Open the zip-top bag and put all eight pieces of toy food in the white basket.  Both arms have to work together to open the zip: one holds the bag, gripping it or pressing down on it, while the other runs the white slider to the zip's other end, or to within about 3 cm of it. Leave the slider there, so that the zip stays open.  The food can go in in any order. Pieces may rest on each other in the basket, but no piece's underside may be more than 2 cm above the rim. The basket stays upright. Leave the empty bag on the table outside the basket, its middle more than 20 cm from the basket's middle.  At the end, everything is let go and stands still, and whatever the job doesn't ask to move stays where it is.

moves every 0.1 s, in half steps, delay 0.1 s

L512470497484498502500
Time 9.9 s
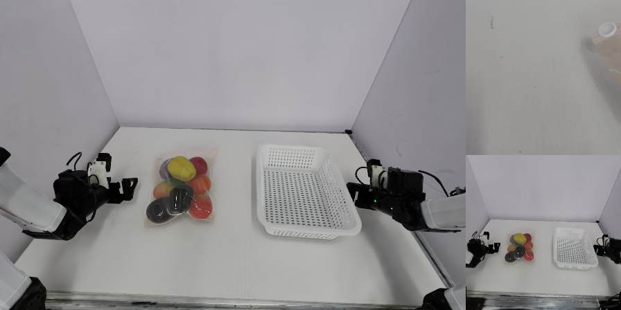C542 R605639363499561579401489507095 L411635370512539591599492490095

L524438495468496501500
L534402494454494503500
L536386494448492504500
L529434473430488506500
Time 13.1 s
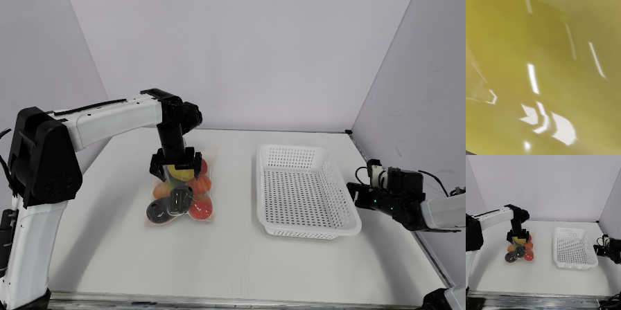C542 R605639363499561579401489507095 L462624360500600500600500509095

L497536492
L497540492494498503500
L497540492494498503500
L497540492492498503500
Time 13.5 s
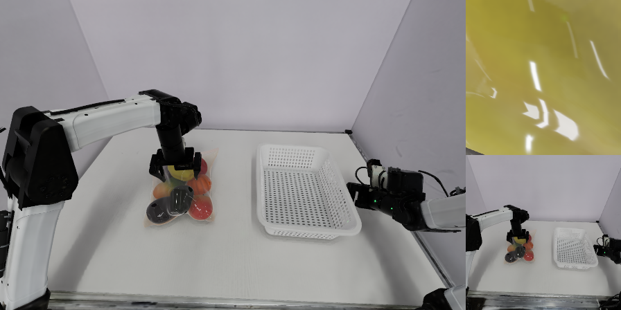C542 R605639363499561579401489507095 L462624360501600502600499509095

L497540492492498505500
L497540492492498505500
L497540492492498505500
L497540492492498505500
L497540492492498503500
L497540492492498503500
L497540492492498503500
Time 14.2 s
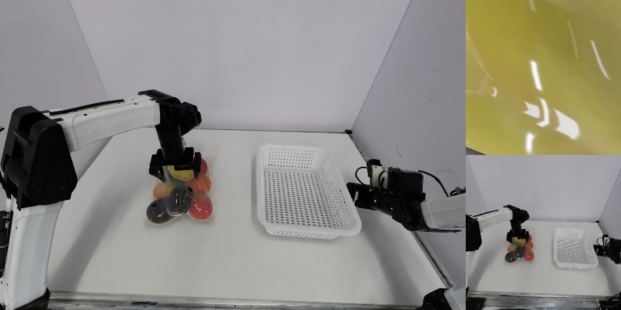C542 R605639363499561579401489507095 L462624360501600502600499509095

L497540492492498505500
L497540492490498505500
L497540492490498505500
L497540492490498505500
R511474493500494498492 L499526494490498505480
R525446485502486496492 L500514498492498505480
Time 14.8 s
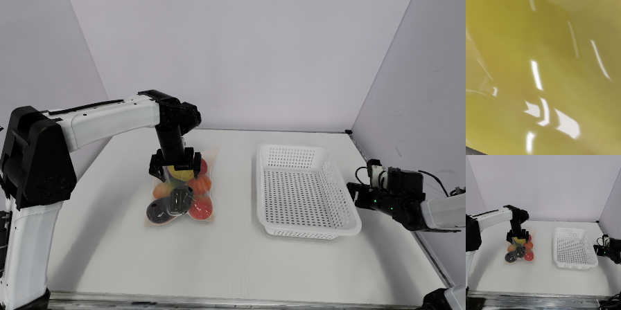C542 R605639363498561579401489507094 L462624360501600503600499509095

R525434485502484496495 L500510500490498505482
R517410494505480493493 L498510498492498505484
R498406500503476494493 L498512496492498503484
R490402501501474494495 L495512492492498503484
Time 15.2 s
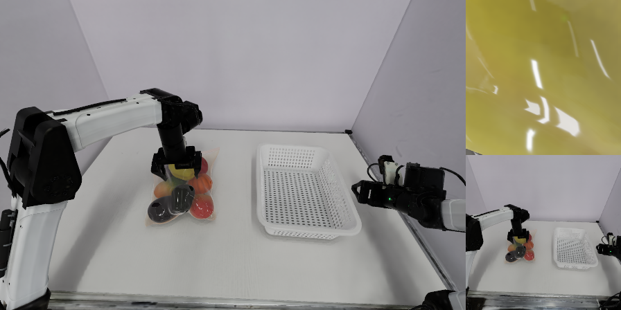C542 R609631360496561579400491502084 L463624361501600502600499509092

R482398498501474494492 L495500492492498505490
R470400497499472494492 L497490490492500505490
R470426497497476494495 L497488490492500505490
R448444502497474494492 L489486487494506503490
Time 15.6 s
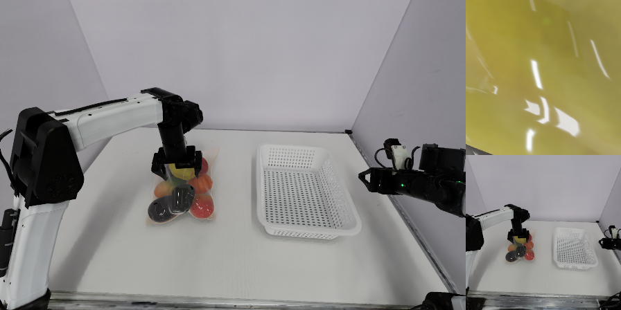C542 R608616361490559580401494492074 L463624362501600501600499509092

R428460506497474494493 L482484486494512503490
R427466510499476494495 L480484484494514503490
R424466518505480493492 L474484479494524503490
R428474526507484493492 L465484474494530503490
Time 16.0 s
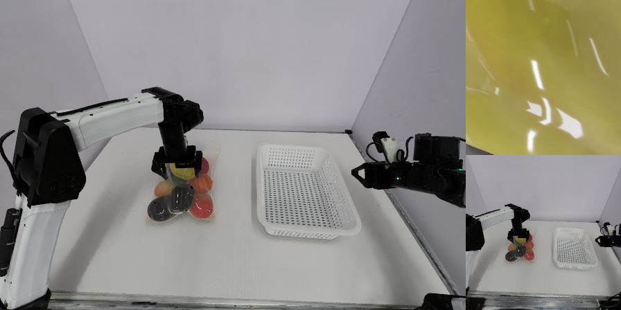C542 R598612361481562576402495480066 L463623362500600501600500506092

R419480529505484493495 L457484470496536502490
R413478535507486493493 L454482465496542502490
R416470541511488493493 L452482461494544505490
R416466545513490495495 L452482463496544504490
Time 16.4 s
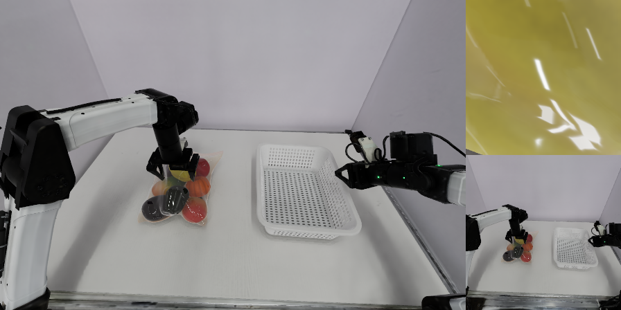C542 R584614362474565572405497468055 L460624360501600501600499492092

R417464547514490497492 L452482463496544504490
R415462549516490496492 L452482461496544504490
R415460549516490498495 L450482463496544504490
R411462548516490498492 L450482461496544504490
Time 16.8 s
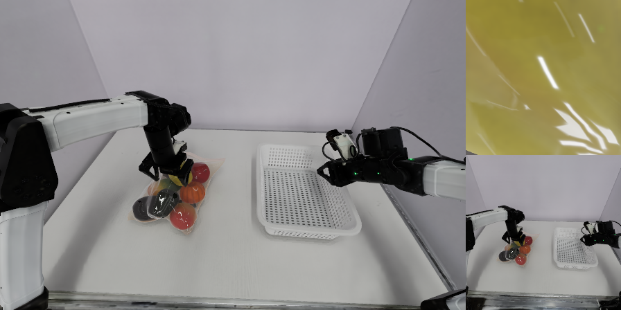C542 R571615365470566569409501459046 L456624357501600500597499474092

R411462548516490498492 L450482461496544504490
R408462546516490498495 L449480459498544504490
R406464546516488498493 L451480459498544504490
R406464546514488500493 L451480459498544504490
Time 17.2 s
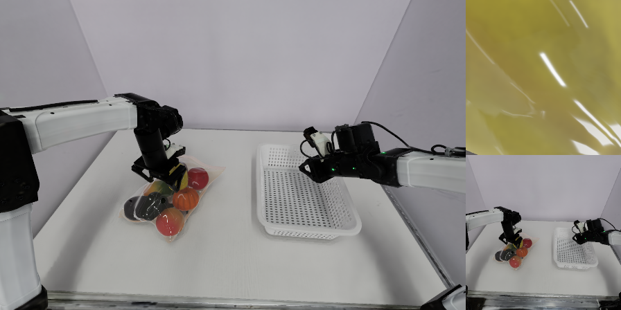C542 R557615368466566567413504451037 L451624353501600500590499457092

R406464546514488500495 L452480461498544504490
R404464545514488500492 L452480461498542504490
R404466541514486499492 L451480459500542504490
R404468539512486499495 L451480459500542504490
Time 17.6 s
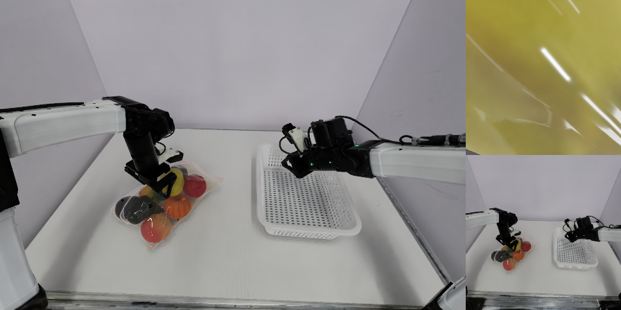C542 R543615373461565565417505444027 L446624349501600499580499441092

R403472537512486497492 L454480461500544502490
R405476534510484495493 L456480463500544502490
R405482532509484493495 L458480466500542502490
R406484528507484493492 L467480469500542502490
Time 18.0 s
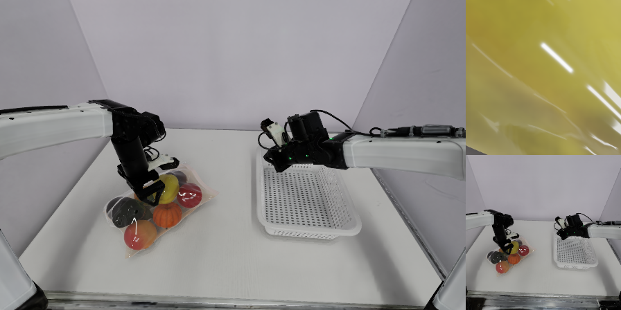C542 R528613377456564563422508438017 L441624344500600498568499427092

R406486528507484493492 L473480473502542502490
R406486526507484493495 L475482477502542500490
R406488526507482493500 L475482477502542500490
R406494524505482493500 L476480478502544500490
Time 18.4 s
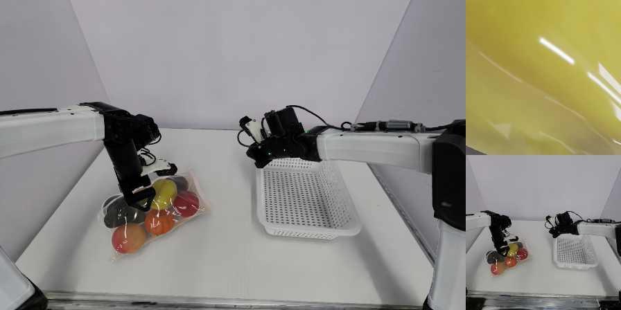C542 R514614381452564560428510431009 L438623341500600498553499415092

R412498522505482491500 L478480480502542500490
R413510517505480491490 L482480484502536500490
R413522513503480492490 L485482488502532500490
R421526511503480494500 L487482489502526500490
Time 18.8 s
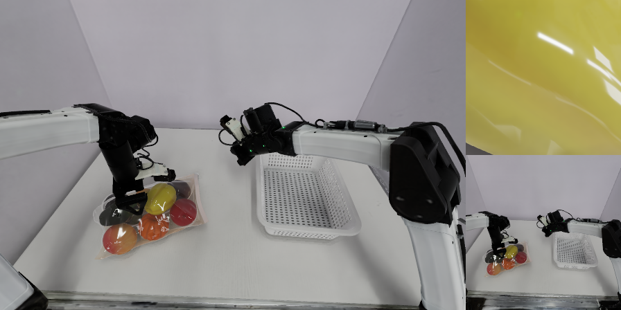C542 R501616385449565557434514426002 L437623339500600498537498407092

R425538510503480494500 L487490489502518500490
R428544508504478496500 L487498491502510500490
R430542507504478496500 L487504491
R444526504504482498500 L489502491
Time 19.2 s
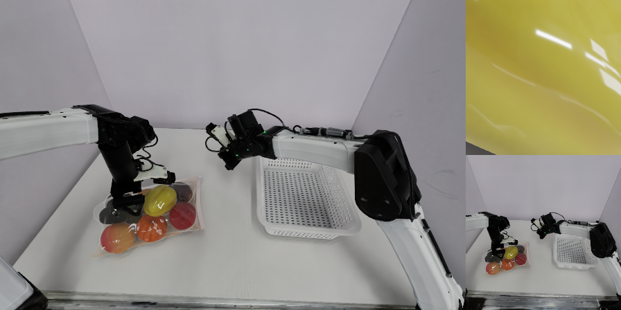C542 R491624388448567553441516421000 L437624339500600499530499405092

R452520499504484500500 L489506491
R458510499504486502500 L489510491
R456506501506486501500 L489512491
R458506503506486501500 L489516491
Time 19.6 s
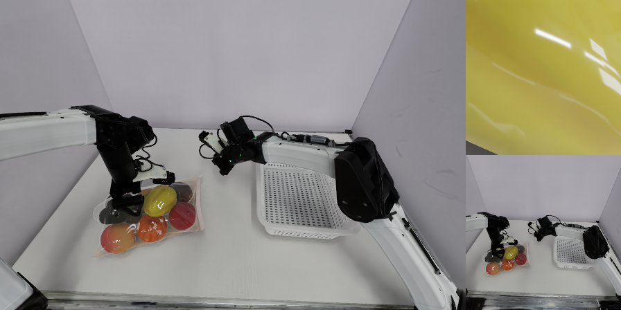C542 R486631388446568550446517418000 L437624339501600500530500404092

R462508498504488502500 L489516493
R465504496502488502500 L487518493
R468500497502490502500 L487520493
R470496497504490502500 L489522493
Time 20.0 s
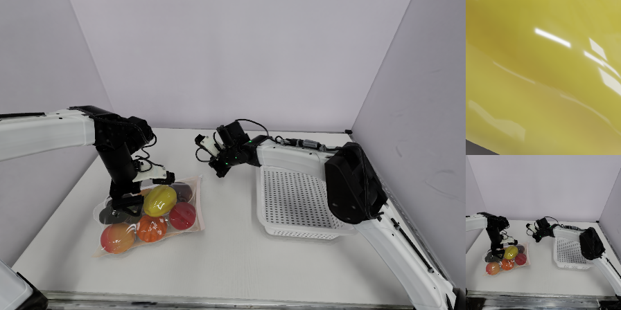C542 R483635389445568548449518416000 L437624339501600500530500404092

R470498497504490502500 L489522493496502504490
R471500495504490502500 L489524493496502504490
R473496495502492502500 L489524493496502504490
R477492494502494502500 L489524493496502504490
